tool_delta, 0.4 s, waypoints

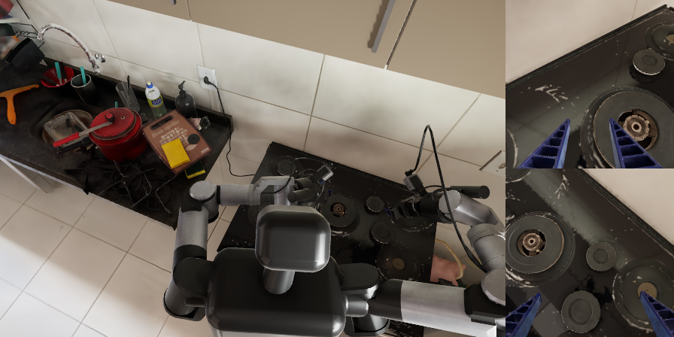R 505 989 489, -23 81 54, 92 0 39, 102. L 280 1051 593, 70 56 45, 53 2 -84, 43. Camera 1162, -1 84 54, 100 1 0

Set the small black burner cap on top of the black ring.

R500500500500500500501 L486250421559502459499
